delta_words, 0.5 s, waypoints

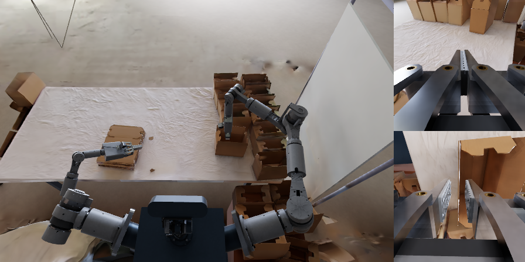R 181 1056 683, 10 100 -1, 9 0 100, 18. L -340 1097 630, 82 42 39, 43 1 -90, 0. Camera 1306, 0 83 56, 100 0 0

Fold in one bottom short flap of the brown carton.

done
